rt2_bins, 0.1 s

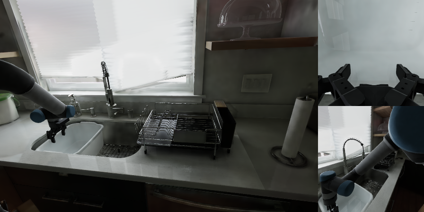R 420 563 186, -4 9 -99, -90 -43 0, 85. Camera 92 -604 792, 73 56 -38, 59 -81 -5

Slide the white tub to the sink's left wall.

0 128 129 128 128 128 128 0
